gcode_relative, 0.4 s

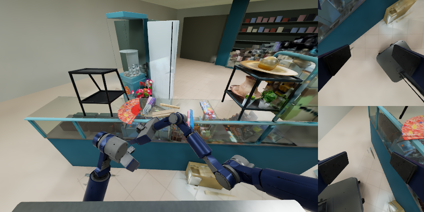R 547 146 116, 20 71 -67, 94 -33 -7, 86. L 415 150 78, 27 -11 -96, -61 -79 -8, 86. Base. Camera 111 0 658, 82 0 -58, -1 -100 0

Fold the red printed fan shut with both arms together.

M100 (base) 19.9 1.7 0.0
